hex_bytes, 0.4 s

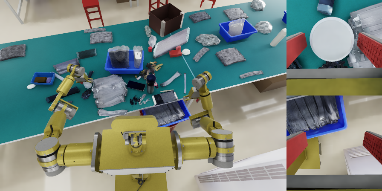R 384 1099 587, 0 100 2, 100 0 8, 83. L -523 1190 833, -1 96 29, 100 0 5, 80. Camera 1235, 0 86 51, 100 0 0

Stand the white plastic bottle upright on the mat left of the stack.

8008008008008008000007EF7FB8177FC7FF7EA077
